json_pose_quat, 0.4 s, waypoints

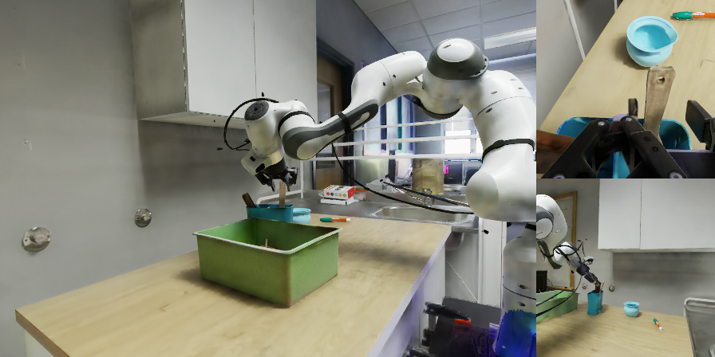R 660 -91 193, 27 -70 -66, -94 -35 0, 51. Camera 75 786 292, 59 -81 -6, -81 -59 -4
{"arm": {"position": [0.660, -0.091, 0.193], "rotation": [0.233, 0.749, -0.518, 0.339], "gripper": 0.051}}

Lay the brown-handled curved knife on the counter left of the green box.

{"arm": {"position": [0.644, -0.055, 0.244], "rotation": [0.239, 0.745, -0.535, 0.320], "gripper": 0.050}}
